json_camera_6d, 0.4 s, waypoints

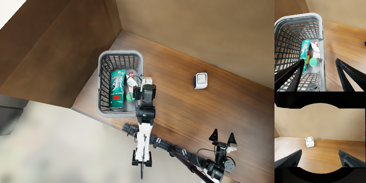R 561 268 956, 24 -96 16, 97 24 -2, 103. L 33 -25 877, -8 -52 85, 99 4 11, 80. Camera 1199, 0 -19 -98
{"right": {"position": [0.561, 0.268, 0.956], "rotation": [0.021, -0.163, -0.986, 0.970, 0.241, -0.019], "gripper": 0.103}, "left": {"position": [0.033, -0.025, 0.877], "rotation": [0.088, -0.853, -0.514, 0.993, 0.035, 0.112], "gripper": 0.080}}

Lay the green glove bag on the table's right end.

{"right": {"position": [0.561, 0.267, 0.926], "rotation": [-0.012, -0.097, -0.995, 0.968, 0.248, -0.036], "gripper": 0.103}, "left": {"position": [-0.016, -0.048, 0.873], "rotation": [0.105, -0.897, -0.429, 0.987, 0.042, 0.153], "gripper": 0.075}}
